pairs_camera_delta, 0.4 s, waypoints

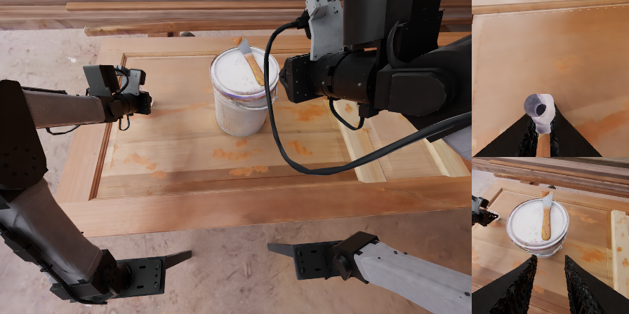R 110 -162 367, -27 -40 87, 94 -29 16, 39. L -309 -203 657, 11 -40 91, 99 15 -6, 13. Camera 558, 3 -40 -92

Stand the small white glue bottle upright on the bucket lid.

R: position x=+4 y=+10 z=-6 rotation rx=-0.7 ry=+0.1 rz=-0.2 grip=+1 | L: position x=+84 y=-38 z=-111 rotation rx=-0.3 ry=+2.3 rz=+4.9 grip=-13
